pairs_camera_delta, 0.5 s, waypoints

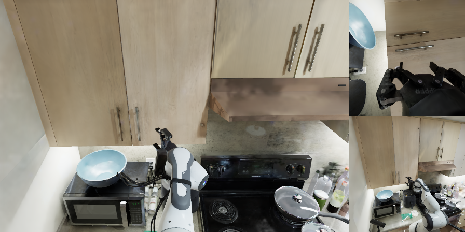R -92 100 1104, -61 -47 64, 16 -86 -48, 89. Camera 1320, 0 -88 -48

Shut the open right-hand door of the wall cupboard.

done
